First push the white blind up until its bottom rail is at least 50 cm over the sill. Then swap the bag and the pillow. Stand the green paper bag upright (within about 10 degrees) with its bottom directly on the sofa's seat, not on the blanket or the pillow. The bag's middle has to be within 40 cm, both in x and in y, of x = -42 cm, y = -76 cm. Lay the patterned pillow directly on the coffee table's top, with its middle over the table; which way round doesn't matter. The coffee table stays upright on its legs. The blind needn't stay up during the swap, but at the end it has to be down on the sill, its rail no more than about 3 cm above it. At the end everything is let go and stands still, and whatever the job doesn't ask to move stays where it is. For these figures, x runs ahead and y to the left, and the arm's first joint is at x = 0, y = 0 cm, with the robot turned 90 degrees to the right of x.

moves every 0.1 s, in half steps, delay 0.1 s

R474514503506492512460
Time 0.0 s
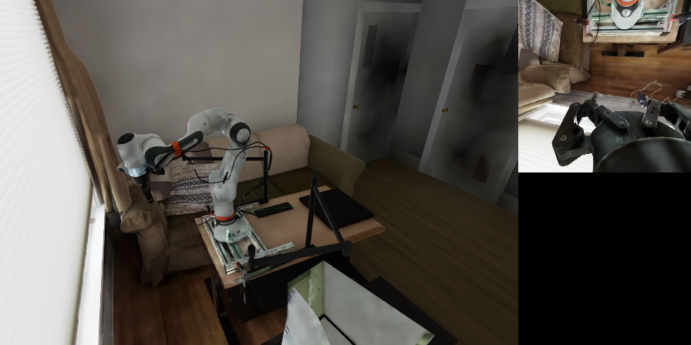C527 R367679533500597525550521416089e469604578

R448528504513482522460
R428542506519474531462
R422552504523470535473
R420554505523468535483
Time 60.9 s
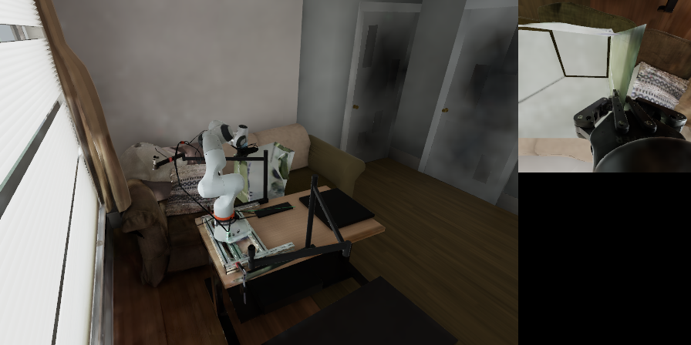C527 R460740762490597522418504444006e435638639

R479514531506496504494
R479514529506496504494
R481514529506496504494
R481510529506496504494
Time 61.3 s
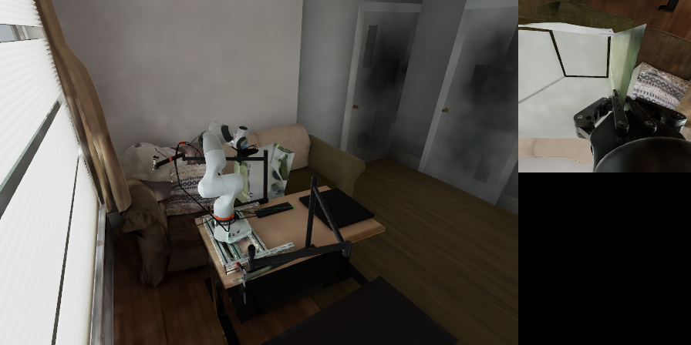C527 R460743763489597522418504443006e435640640

R479510529506496504494
R477510529506496504494
R475508529506496504494
R475508529506498504494
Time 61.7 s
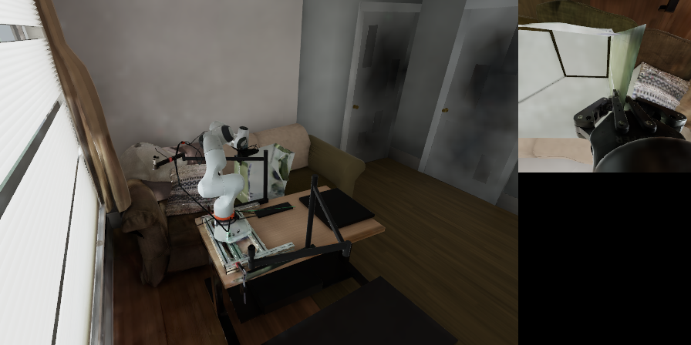C527 R461743763489597522418504443006e436640641

R475508529506498502494
R477510525506498502494
R479510523
R479510523
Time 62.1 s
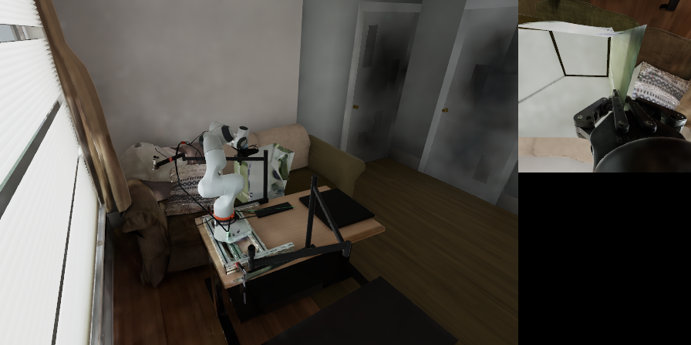C527 R460743764489597523418504443006e436640641

R479510521
R479510521504498502534
R479510521504498502534
R479510521504498502533
R486508512502498502523
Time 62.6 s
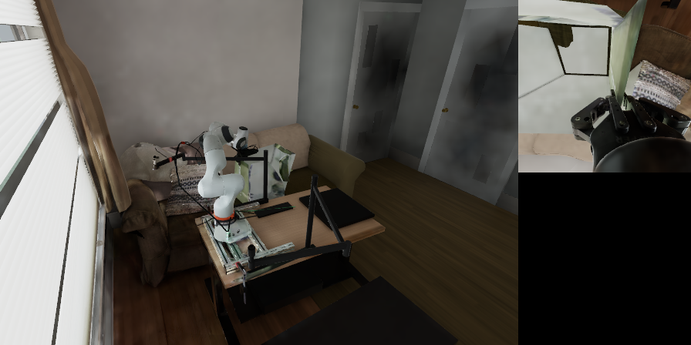C527 R458744765488596525418505443027e435641641

R496500506500498502513
R502494502
R504490498
R502492494
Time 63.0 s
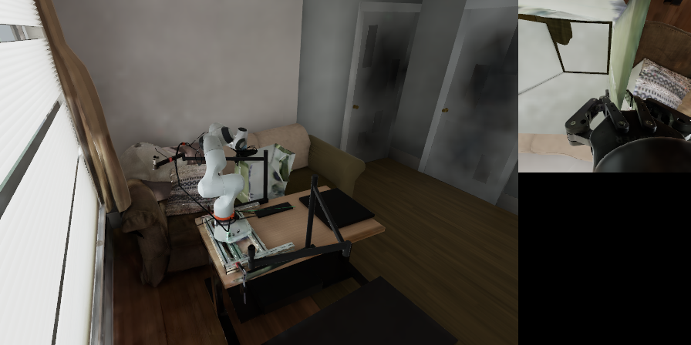C527 R457745767488596525419505442041e435643642

R498494492
R496496490
R494496490
R496496492
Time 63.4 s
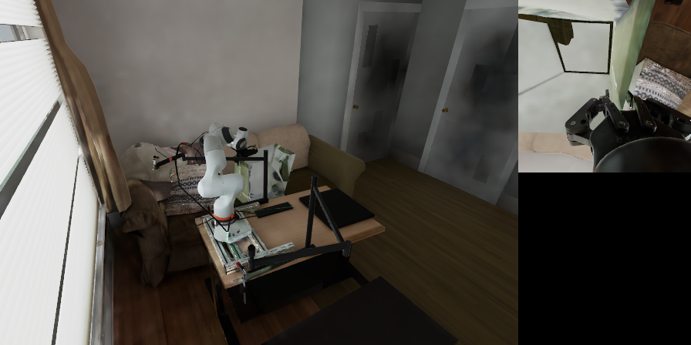C527 R458745767488596525419505442041e435643642

R496496492
R498496494
R500496496
R498450492500502498500
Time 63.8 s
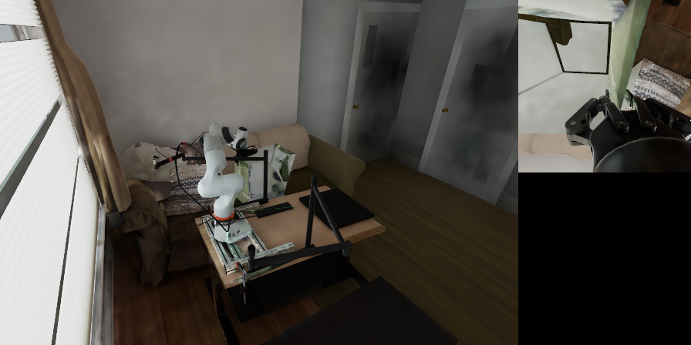C527 R457744767487596525419504442041e435642642

R496406488
R487368474498506494500
R481348461496510490500
R466352439494516486500
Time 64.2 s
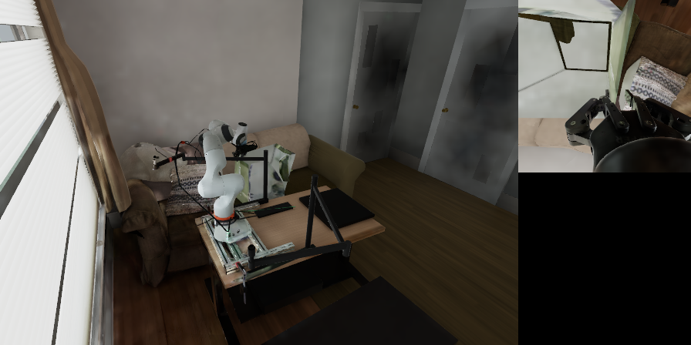C527 R456732767488596525419505442041e435637638

R455368421493520482500
R445390404491522480500
R438404390491524478500
R434418380491526476500
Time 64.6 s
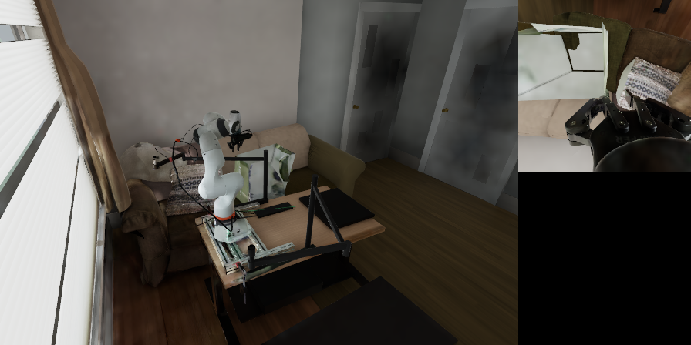C527 R450710759497597523416510447041e431626627

R432424374493526476500
R438440382495522480500
R445452392495520484500
R453460401498518486500
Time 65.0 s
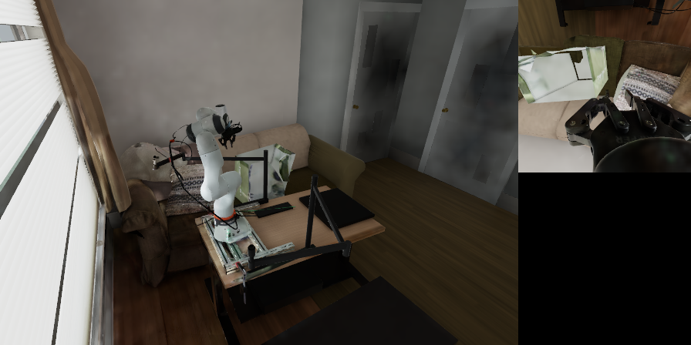C527 R438696742513597519412520456041e427615611

R472474427500514490500
R470472431500512490500
R468470429502512490500
R459464421502512488500
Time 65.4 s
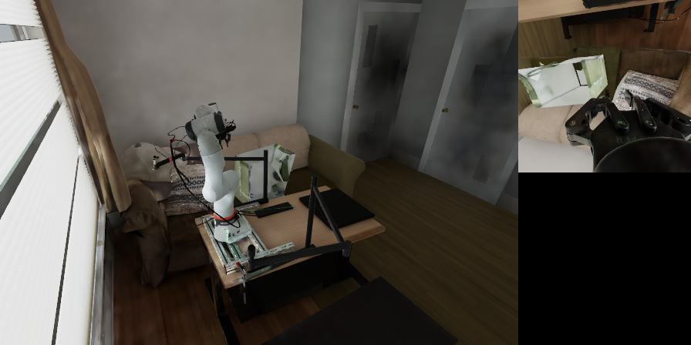C527 R434693732519597516411524460041e430611603

R464470437504508492500
R460468435504508494500
R464468431504508494500
R460464423506508492500
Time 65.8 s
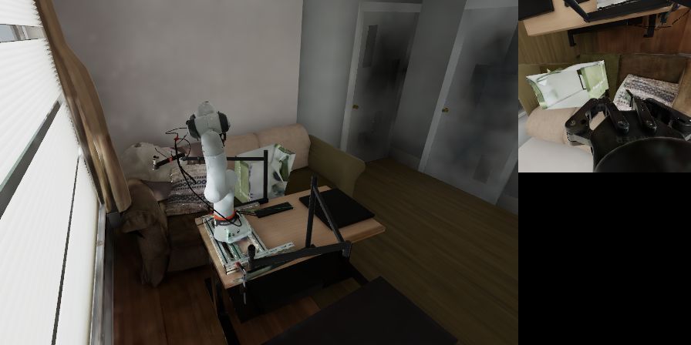C527 R428688723526596514412529463041e435607597

R464470437506506496500
R460472433508504498500
R460472429508504496500
R453468419510504494500
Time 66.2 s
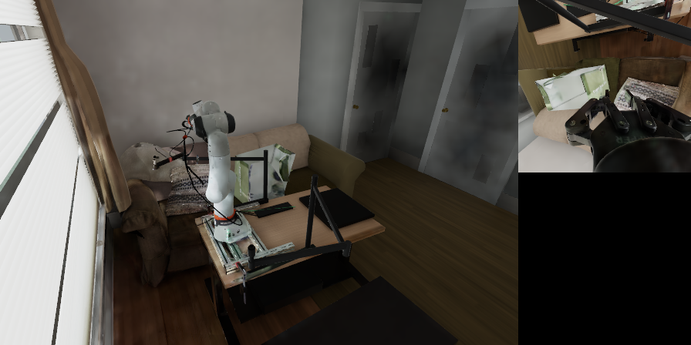C527 R424684714531594514412534466041e444605592

R458474437508502498500
R460476433510502498500
R464478429512502496500
R461480419514500494500
